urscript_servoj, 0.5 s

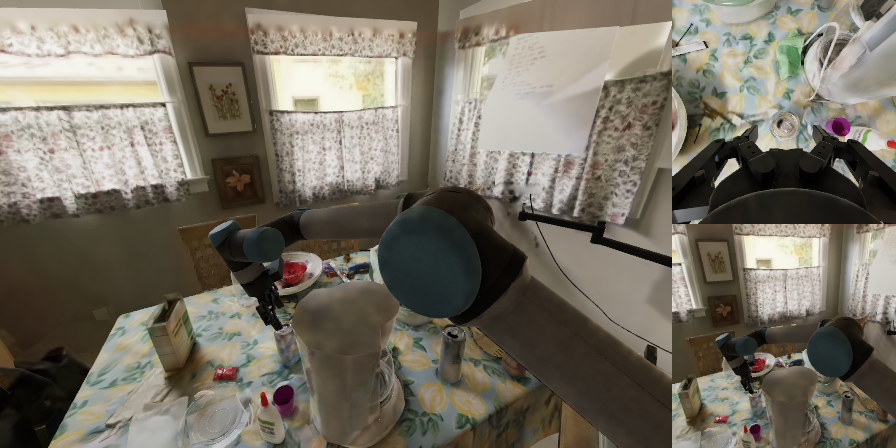R joints -174 -32 45 -89 -103 137, 768 157 165, -21 -25 -95, -77 64 0, 85. Camera 236 471 663, 63 -69 -36, -75 -66 -7
servoj([-3.0395, -0.5596, 0.7851, -1.5532, -1.7991, 2.3986])
rq_move(0)

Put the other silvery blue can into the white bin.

servoj([-3.0421, -0.5383, 0.8394, -1.6283, -1.8004, 2.3964])
